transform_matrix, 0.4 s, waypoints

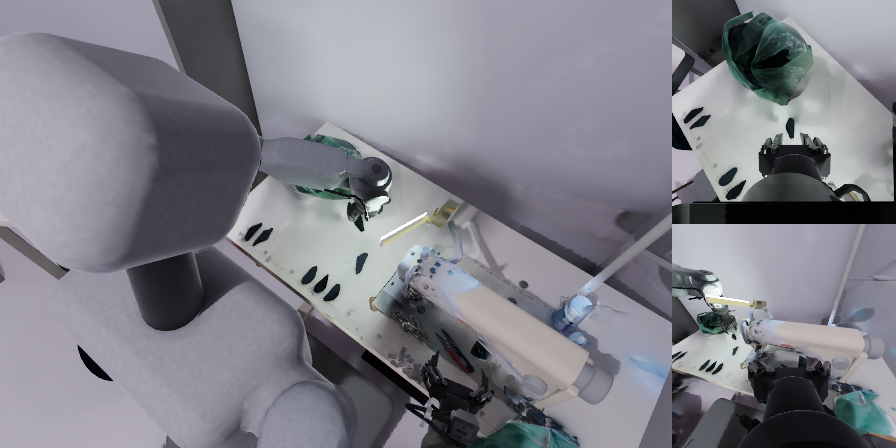R 292 -330 227, 78 23 -58, 26 -96 -2, 89. L 529 85 56, 16 20 -97, 79 -61 1, 44. Camera -26 -281 1159, 39 32 -86, 62 -79 -2
right matrix: 0.562 0.264 0.784 0.292 0.139 -0.964 0.225 -0.330 0.815 -0.017 -0.579 0.227; gripper: 0.089
left matrix: 0.588 0.793 0.161 0.529 0.767 -0.610 0.200 0.085 0.256 0.006 -0.967 0.056; gripper: 0.044

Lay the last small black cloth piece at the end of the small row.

left matrix: 0.574 0.805 0.150 0.538 0.777 -0.593 0.209 0.100 0.257 -0.004 -0.966 0.012; gripper: 0.038
